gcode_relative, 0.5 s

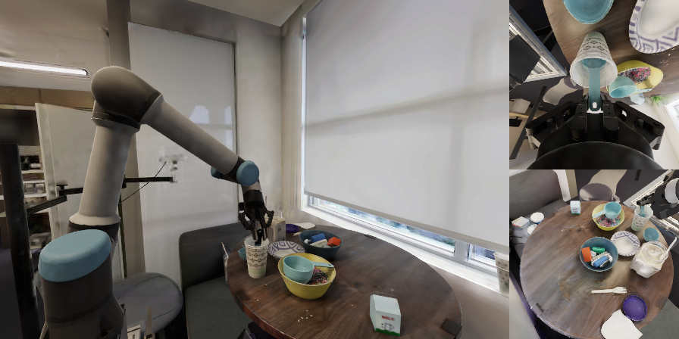R 463 11 155, -16 -67 -73, 98 -22 -1, 20. Camera 166 -551 430, 44 89 -9, 89 -45 -1

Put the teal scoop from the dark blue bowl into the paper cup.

G91 G1 X0.2 Y0.5 Z-4.7 A0.0 B0.0 C0.0 S0.0
